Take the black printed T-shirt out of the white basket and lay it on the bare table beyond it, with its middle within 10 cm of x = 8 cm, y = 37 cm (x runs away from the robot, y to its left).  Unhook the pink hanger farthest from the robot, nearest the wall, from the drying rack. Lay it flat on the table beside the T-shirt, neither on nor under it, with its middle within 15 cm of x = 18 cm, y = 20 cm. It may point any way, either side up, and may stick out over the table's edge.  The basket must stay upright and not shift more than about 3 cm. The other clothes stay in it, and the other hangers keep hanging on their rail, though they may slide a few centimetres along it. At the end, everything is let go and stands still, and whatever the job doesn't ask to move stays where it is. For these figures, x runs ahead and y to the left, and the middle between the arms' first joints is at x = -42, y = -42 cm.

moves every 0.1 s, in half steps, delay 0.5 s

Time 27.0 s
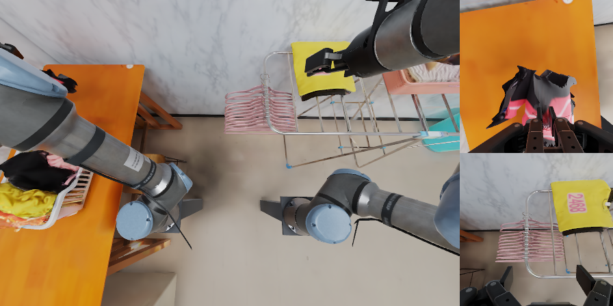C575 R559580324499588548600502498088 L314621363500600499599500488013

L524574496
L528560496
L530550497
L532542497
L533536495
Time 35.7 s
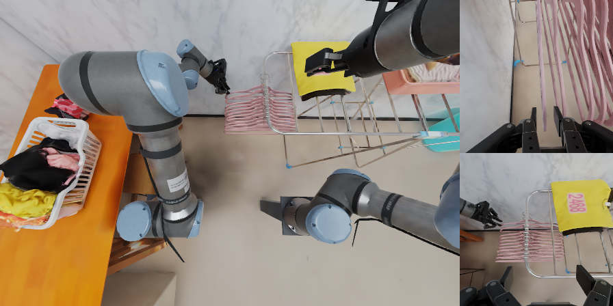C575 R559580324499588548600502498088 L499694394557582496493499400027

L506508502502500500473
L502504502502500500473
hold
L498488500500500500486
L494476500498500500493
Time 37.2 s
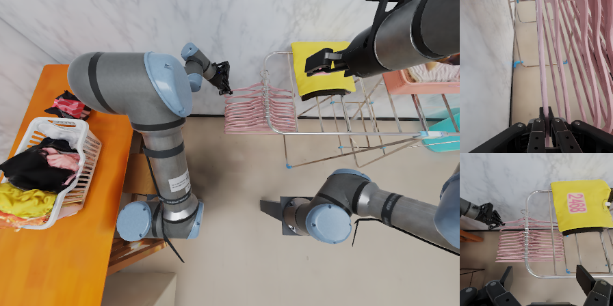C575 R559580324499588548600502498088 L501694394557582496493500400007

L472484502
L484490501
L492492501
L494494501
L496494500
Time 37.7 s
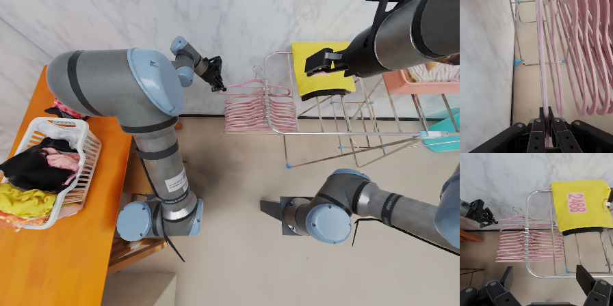C575 R559580324499588548600502498088 L491688395557582496493500400007

L498496500
hold
hold
hold
hold
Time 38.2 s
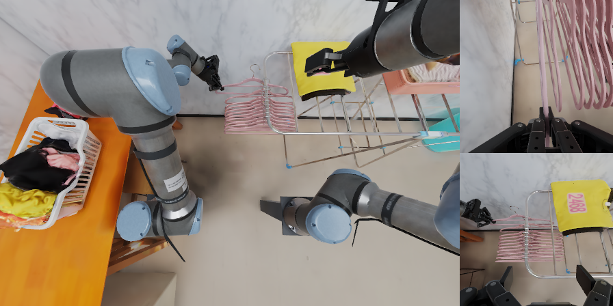C575 R559580324499588548600502498088 L489688395557582496493500400007

hold
L478498504
L453494506
L406482516502494502493
L366468523502490502493
L337448533504486504493
L318432539505484506493
L312412543507486511493
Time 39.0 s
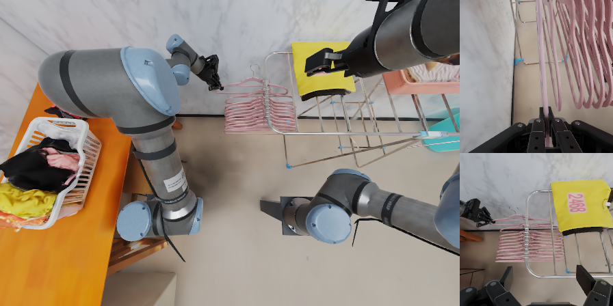C575 R559580324499588548600502498088 L488687395557582496493500400007

L311398547509488515493
L314382545509498517493
L318374541510506521493
L325362534510526525493
L329354528512544529493
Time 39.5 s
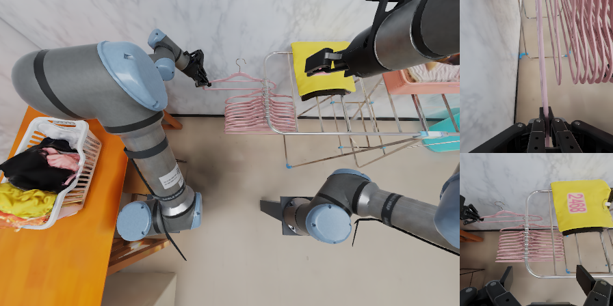C575 R559580324499588548600502498088 L466681399555583501499501400007

L344352517511572533493
L357350508511596535493
L384364500511616537493
L406382494509628537493
L432402492509636535493
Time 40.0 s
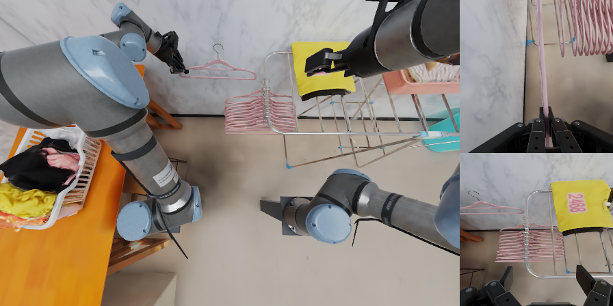C575 R559580324499588548600502498088 L439663406546589503495506400007

L452416492507640535493
L466430495507640535493
L476440500507640535493
L483450507507640535493
L489458513507640537493
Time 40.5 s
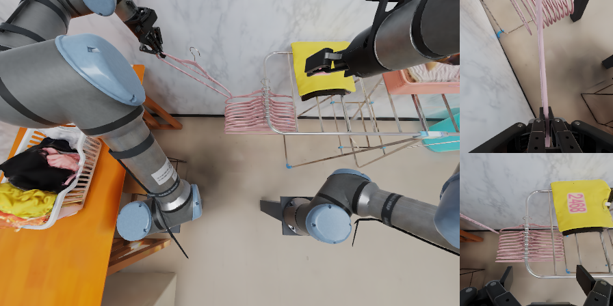C575 R559580324499588548600502498088 L420642407526596489443506418007

L492462521511640541493
L494470528512638543493
L493482534516636549493
L493488538522634554493
L489504539529624561493
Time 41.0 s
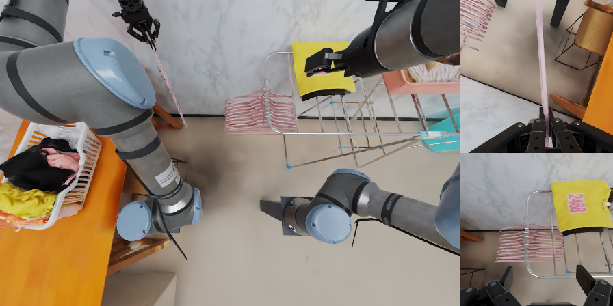C575 R559580324499588548600502498088 L416633406498599485403494478007

L485514539537616563493
L477530530547598564493
L472542522553582563493
L465556509559562557493
L460568499564546555493
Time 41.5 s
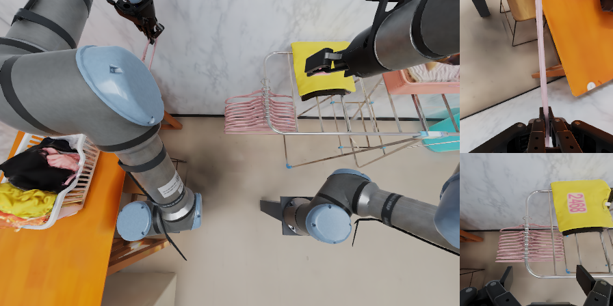C575 R559580324499588548600502498088 L414630411469595506416470545007

L453580488568532552493
L448594480570522550493
L440608473574514548493
L437620467578508549493
L431642458582504549493
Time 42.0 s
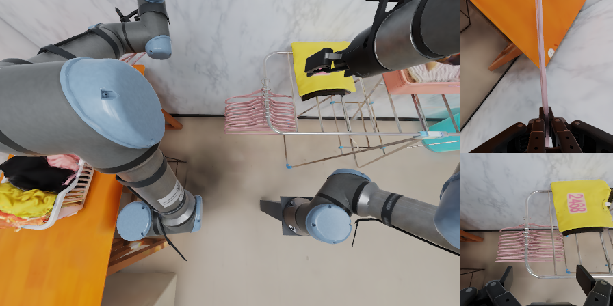C575 R559580324499588548600502498088 L411636416454576546455436562007

L428662454586500551493
L432674450580498547493
L436684449575496542493
L450670454559496535493
L463650457544496526493
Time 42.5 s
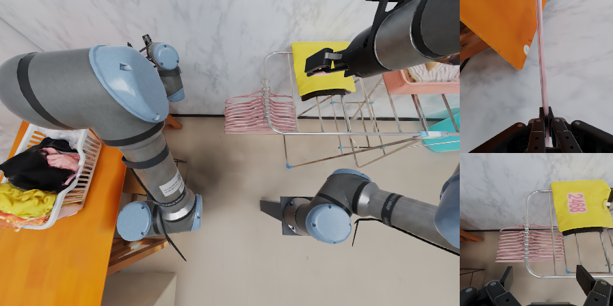C575 R559580324499588548600502498088 L404649416446546571477411540007

L479618466527498516493
L488590479515500509493
L495570490508500505493
L497558494
L498542498
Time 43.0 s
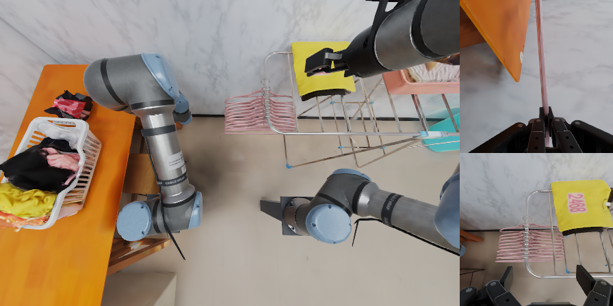C575 R559580324499588548600502498088 L395671411440508580496400507007

L498528498
L500518500
L500510500
L500506500
L500506500
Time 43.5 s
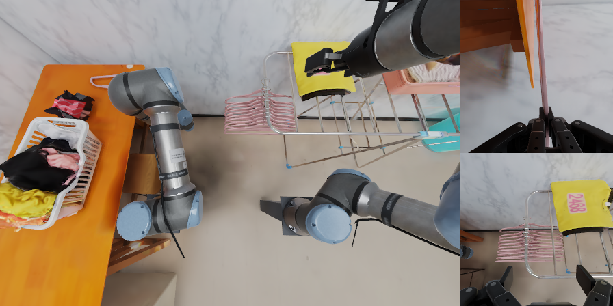C575 R559580324499588548600502498088 L394683409440500580500400500007

L500504500
hold
hold
hold
hold
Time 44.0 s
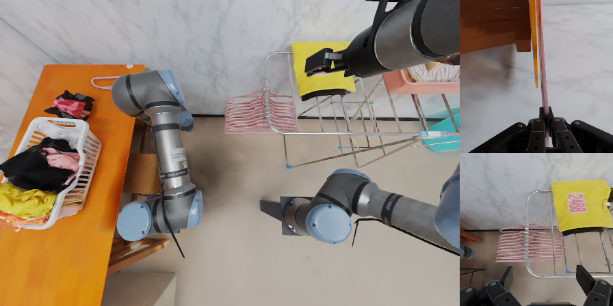C575 R559580324499588548600502498088 L394685409440500580500400500007

hold
L500498500500500500535
L500498500500500500535
L500498500500500500535
L500498500500500500535
L519498488500506500524
L538498475500514500510
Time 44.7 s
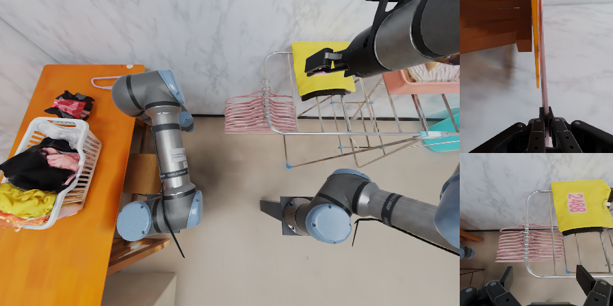C575 R559580324499588548600502498088 L394685409440500580500400500007

L566496457500524500500
L587496445500532500500
L591472443500532500515
L589450445500532500515
L576430456502526500528
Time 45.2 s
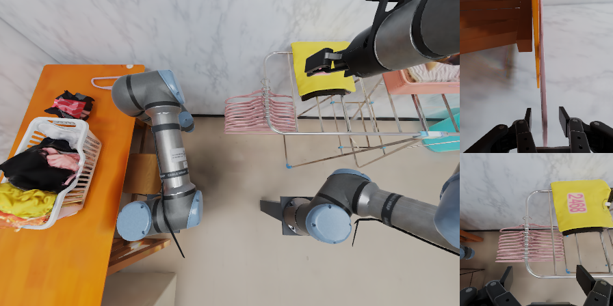C575 R559580324499588548600502498088 L394685408441500580500400501042

L563420465502522500528
L542436477502514500516
L527454486500508500513
L515474493
L508486497
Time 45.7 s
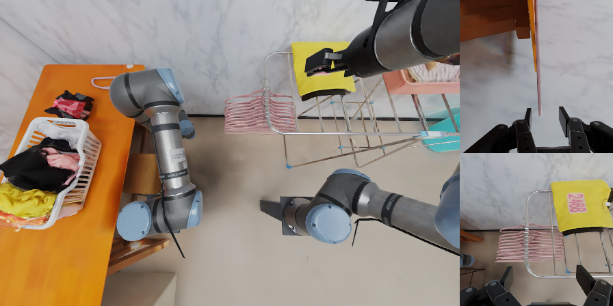C575 R559580324499588548600502498088 L406682400454501589500400501053

L504492498
L502496500
hold
hold
hold
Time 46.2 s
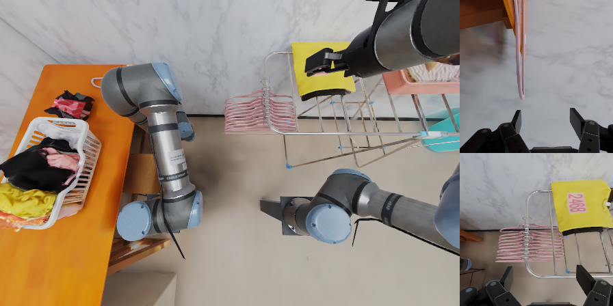C575 R559580324499588548600502498088 L411674398459500591500400500070

hold
hold
hold
hold
hold
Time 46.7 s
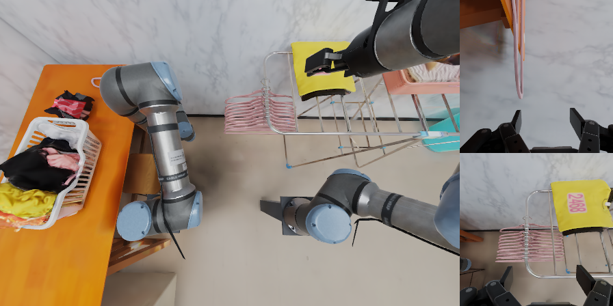C575 R559580324499588548600502498088 L412674398459501591500400501070

hold
hold
hold
hold
hold
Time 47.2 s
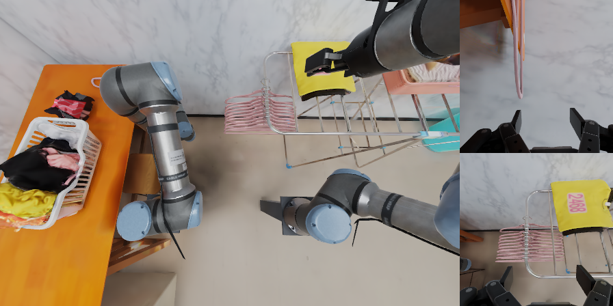C575 R559580324499588548600502498088 L412673398459500591500400500070

hold
hold
hold
hold
hold
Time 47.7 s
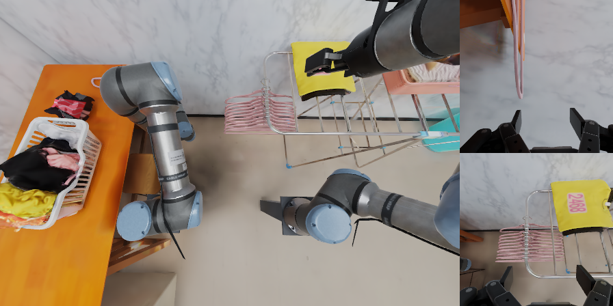C575 R559580324499588548600502498088 L412674398459500591500400501070

done
